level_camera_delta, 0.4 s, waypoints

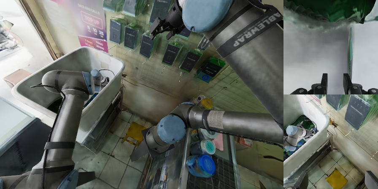R 129 227 515, -20 88 43, 92 2 40, 88. L -220 960 794, 19 90 40, 37 -45 82, 28. Camera 663, 15 80 59, 98 -19 0

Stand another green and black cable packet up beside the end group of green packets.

L501505498499500500501
